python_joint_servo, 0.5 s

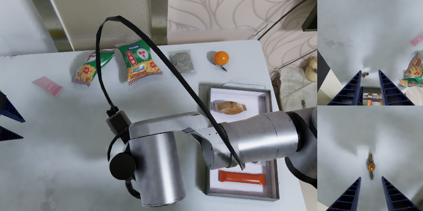R joints -85 -26 69 -106 -59 86 -22, 344 70 72, 33 19 -93, 50 -86 0, 46. L joints -66 81 -49 -78 108 89 -16, 408 323 153, 0 -26 -97, 100 0 0, 38. Camera 155 34 768, 42 -4 -91, -8 -100 0
right.servo_j([-1.477, -0.448, 1.197, -1.857, -1.032, 1.499, -0.385])
right.gripper.move(0.046)
left.servo_j([-1.153, 1.415, -0.851, -1.369, 1.892, 1.545, -0.283])
left.gripper.move(0.038)

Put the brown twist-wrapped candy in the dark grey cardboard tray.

right.servo_j([-1.408, -0.383, 1.282, -1.690, -0.943, 1.370, -0.462])
right.gripper.move(0.038)
